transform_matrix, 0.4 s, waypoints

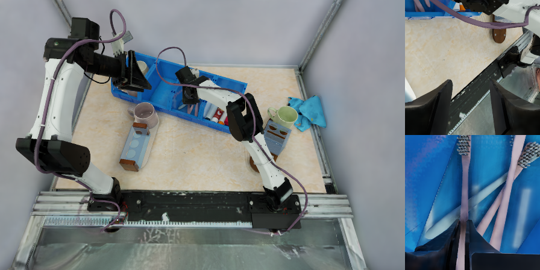R 480 41 30, 56 12 -82, 6 -99 -11, 9. L 295 167 342, 32 -74 -59, -36 -67 64, 45. Camera -184 -14 874, 49 -1 -87, 1 -100 2
right matrix: 0.823 0.062 0.564 0.480 -0.011 -0.992 0.125 0.041 0.568 -0.109 -0.816 0.030; gripper: 0.009
left matrix: 0.875 -0.365 0.319 0.295 -0.011 -0.674 -0.739 0.167 0.485 0.642 -0.594 0.342; gripper: 0.045

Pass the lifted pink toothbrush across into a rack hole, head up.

right matrix: 0.818 0.054 0.572 0.489 -0.008 -0.994 0.106 0.028 0.575 -0.091 -0.813 0.071; gripper: 0.000
left matrix: 0.875 -0.365 0.319 0.295 -0.011 -0.674 -0.739 0.167 0.485 0.642 -0.594 0.343
